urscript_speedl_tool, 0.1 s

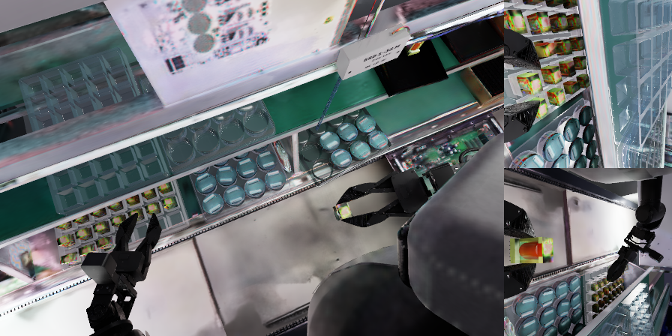R 205 642 102, -82 53 -21, -27 -5 96, 31. L -280 760 107, 3 46 89, 100 -5 -1, 42. Camera 852, 0 95 30, 100 0 0

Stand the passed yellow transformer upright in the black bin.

speedl(in_tool([0.000, 0.000, 0.000, 0.00, 0.00, 0.00]), a=5) # right
rq_move(206) # right
speedl(in_tool([-0.076, -0.278, -0.134, 0.70, 0.02, -0.29]), a=5) # left
rq_move(140) # left
